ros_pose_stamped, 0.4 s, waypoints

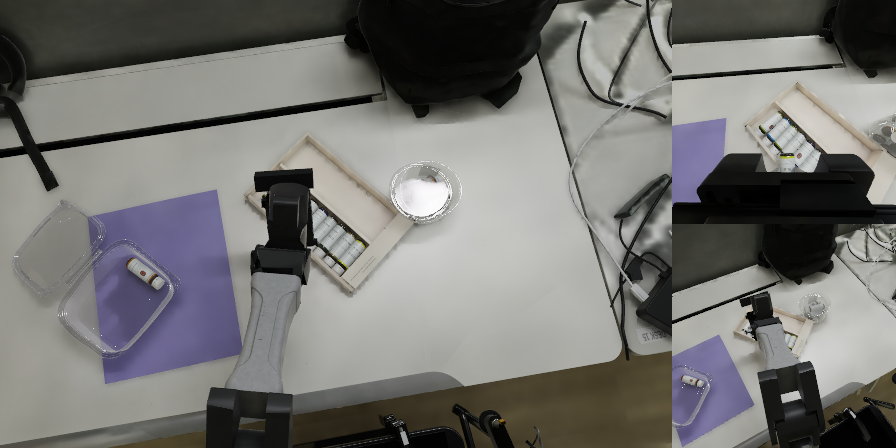R 544 -137 82, 64 -8 -77, -12 -99 1, 20. Camera 251 -164 1089, 27 -5 -96, -18 -98 0
pose: {position: {x: 0.5435, y: -0.1372, z: 0.0821}, orientation: {x: 0.938, y: -0.052, z: 0.341, w: 0.026}}
gripper: {position: 0.0203}

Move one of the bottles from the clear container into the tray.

pose: {position: {x: 0.5849, y: -0.2664, z: 0.0731}, orientation: {x: 0.928, y: -0.077, z: 0.362, w: 0.031}}
gripper: {position: 0.0137}
